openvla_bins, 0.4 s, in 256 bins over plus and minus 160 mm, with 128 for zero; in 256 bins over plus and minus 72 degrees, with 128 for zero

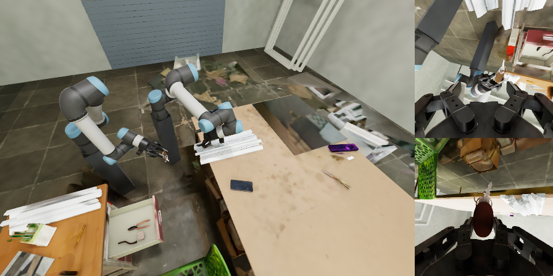R -289 101 1063, 88 46 9, 25 -63 74, 36. L -67 4 1053, -88 25 41, 9 92 -38, 85. Camera 1336, 0 -65 -76

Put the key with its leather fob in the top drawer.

89 215 134 125 91 165 1 127 128 128 128 128 128 255
